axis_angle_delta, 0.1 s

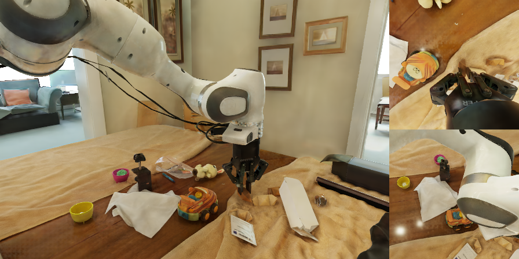R 738 -55 51, 3 1 -100, 87 -49 2, 21. Camera 203 -447 417, 63 73 -27, 75 -66 -1

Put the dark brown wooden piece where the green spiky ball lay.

position: -1.1 -0.1 1.6; rotation: -0.39 0.90 0.19 2.0; gripper: 0.0
